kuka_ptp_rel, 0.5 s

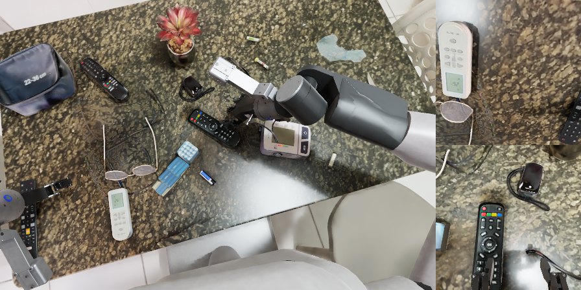R joints 50 55 -67 -114 80 57 -17, 415 -93 70, 34 37 -86, 72 -69 -1, 62. L joints -55 104 74 -128 46 -39 -41, 298 350 102, 31 -7 -95, -17 98 -13, 54. Camera 146 3 748, 27 -6 -96, -21 -98 0

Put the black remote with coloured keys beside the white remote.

R: PTP_REL {A1 8.11, A2 11.87, A3 -1.14, A4 5.60, A5 -12.89, A6 -1.76, A7 27.30}
R: GRIP(61.6)
L: PTP_REL {A1 -4.62, A2 -31.69, A3 -2.97, A4 8.64, A5 -26.85, A6 16.20, A7 -34.85}
L: GRIP(68.6)
